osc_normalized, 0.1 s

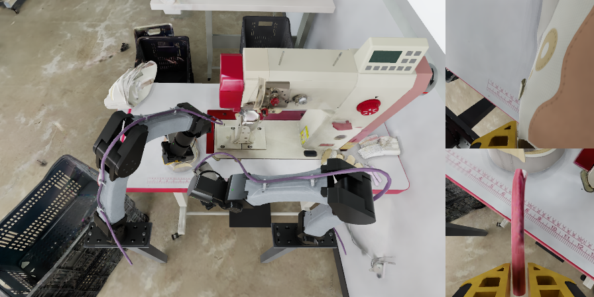R 129 15 93, 44 32 -84, 58 -81 0, 10. L 249 158 64, -14 45 -88, 34 -82 -47, 11. Camera -157 -19 862, 50 -2 -86, 0 -100 2

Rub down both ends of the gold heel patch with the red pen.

[-0.003, 0.019, -0.001, 0.003, -0.001, -0.004, 1.00, 0.000, 0.000, 0.000, 0.000, 0.000, 0.000, 1.00]
